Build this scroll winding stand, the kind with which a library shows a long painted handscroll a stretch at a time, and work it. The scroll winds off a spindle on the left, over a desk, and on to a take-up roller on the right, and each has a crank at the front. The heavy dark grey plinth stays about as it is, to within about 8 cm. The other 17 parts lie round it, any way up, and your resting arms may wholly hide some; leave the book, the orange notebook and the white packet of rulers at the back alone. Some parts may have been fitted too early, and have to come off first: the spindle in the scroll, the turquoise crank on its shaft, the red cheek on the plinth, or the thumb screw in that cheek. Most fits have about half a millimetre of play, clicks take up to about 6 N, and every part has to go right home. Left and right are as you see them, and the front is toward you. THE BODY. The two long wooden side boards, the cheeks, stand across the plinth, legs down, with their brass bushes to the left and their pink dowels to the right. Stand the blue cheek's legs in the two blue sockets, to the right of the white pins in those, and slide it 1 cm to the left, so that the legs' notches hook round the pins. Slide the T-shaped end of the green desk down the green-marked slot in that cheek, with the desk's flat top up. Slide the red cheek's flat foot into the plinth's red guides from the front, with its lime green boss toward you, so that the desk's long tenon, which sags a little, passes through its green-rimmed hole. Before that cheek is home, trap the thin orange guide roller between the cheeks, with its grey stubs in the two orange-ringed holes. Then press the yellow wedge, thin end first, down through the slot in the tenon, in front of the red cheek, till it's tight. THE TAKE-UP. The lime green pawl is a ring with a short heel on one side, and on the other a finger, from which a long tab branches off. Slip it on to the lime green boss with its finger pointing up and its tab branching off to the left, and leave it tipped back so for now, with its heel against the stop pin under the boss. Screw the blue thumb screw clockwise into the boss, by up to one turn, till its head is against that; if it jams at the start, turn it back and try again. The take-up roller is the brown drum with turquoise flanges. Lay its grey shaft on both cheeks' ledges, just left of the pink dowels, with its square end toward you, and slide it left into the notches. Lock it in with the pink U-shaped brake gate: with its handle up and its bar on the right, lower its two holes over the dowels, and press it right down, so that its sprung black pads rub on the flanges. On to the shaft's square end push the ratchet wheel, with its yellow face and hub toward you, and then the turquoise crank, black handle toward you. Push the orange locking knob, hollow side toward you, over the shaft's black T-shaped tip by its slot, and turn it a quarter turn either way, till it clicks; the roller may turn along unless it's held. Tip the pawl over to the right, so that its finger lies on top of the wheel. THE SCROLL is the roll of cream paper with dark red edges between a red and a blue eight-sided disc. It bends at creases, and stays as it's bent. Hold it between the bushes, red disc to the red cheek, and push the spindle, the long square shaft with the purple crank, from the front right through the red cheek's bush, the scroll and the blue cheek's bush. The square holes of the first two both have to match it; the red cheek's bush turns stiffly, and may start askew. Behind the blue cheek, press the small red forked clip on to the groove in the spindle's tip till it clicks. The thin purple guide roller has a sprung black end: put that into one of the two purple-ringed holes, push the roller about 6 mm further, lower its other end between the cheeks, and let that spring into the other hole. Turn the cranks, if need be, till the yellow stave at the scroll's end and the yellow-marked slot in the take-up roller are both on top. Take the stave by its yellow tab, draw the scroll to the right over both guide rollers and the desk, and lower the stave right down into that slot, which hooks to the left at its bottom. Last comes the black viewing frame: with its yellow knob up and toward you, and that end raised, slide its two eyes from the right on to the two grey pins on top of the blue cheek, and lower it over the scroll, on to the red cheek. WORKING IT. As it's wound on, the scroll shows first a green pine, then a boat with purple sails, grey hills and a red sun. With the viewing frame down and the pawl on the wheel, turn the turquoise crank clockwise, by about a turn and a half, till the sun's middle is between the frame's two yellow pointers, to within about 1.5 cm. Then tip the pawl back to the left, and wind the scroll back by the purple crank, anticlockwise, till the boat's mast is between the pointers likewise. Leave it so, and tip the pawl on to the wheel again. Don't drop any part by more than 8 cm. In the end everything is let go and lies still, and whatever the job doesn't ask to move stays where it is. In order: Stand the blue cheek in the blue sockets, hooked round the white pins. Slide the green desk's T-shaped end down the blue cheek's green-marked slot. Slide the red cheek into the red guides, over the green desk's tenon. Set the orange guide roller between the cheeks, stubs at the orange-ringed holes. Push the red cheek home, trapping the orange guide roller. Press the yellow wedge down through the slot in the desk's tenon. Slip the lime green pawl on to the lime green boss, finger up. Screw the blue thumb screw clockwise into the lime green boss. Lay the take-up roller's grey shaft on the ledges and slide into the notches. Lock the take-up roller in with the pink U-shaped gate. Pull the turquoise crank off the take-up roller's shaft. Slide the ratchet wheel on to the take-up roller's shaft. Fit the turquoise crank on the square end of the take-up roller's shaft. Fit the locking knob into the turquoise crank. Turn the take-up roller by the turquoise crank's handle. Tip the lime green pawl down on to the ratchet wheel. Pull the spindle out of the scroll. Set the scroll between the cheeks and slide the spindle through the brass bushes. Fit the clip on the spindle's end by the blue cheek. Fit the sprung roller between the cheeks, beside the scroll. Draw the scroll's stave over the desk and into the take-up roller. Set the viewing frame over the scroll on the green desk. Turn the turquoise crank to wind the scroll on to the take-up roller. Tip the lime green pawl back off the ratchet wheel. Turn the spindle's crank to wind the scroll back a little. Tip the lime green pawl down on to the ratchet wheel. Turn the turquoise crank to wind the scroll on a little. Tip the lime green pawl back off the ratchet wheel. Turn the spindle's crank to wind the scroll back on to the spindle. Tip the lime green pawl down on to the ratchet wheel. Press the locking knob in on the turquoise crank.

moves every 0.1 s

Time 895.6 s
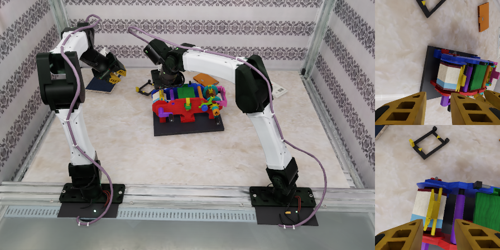C544 R475663476480578560596502529028 L436658479553578535574438527020

R502510501500515496500
R500509501501512496500
R500507500501510496500
R499505501502509496500
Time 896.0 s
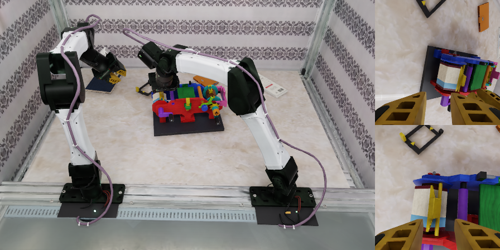C544 R474667476487580559598501521028 L436658479553578535574438527020

R499505501502509497500
R499505501502508496500
R500505501503507496500
R501502502503506497500
